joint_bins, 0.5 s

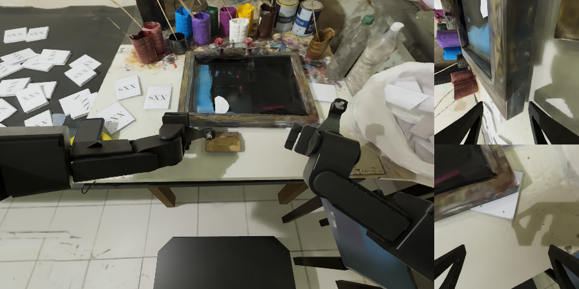R joints -15 30 50 -112 5 -75 88, 483 -232 80, 56 -26 -78, -40 -92 2, 97. L joints 48 -35 -96 94 -9 10 -60, 585 137 40, 85 -1 -52, -52 1 -85, 54. Torso joints 78. Base. Camera 219 26 526, 50 0 -86, -1 -100 0

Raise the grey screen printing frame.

128 128 128 128 128 128 128 255 128 128 128 124 131 127 132 137 128 128 128 128
